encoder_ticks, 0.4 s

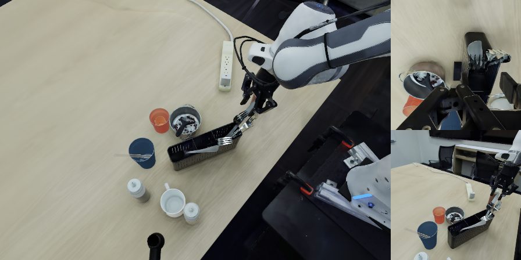R joints 5 -7 8 -151 38 148 -92, 434 137 194, 8 33 -94, -95 31 2, 45. Camera 237 549 894, 33 -30 -90, -69 -73 -1
2105,1972,2138,333,2482,3729,997,45

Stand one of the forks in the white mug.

2105,1978,2138,340,2482,3727,998,44
